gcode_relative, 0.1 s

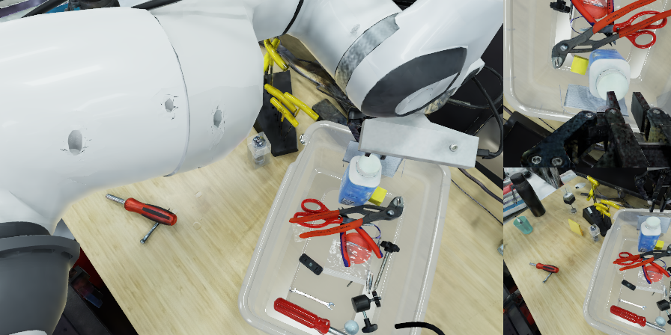R 697 -193 212, 1 1 -100, -52 86 0, 20. Camera 309 -282 813, 33 32 -89, 69 -72 0

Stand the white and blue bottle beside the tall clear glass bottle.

G91 G1 X-0.1 Y0.0 Z-8.4 A-0.3 B-0.3 C0.4 S60.5
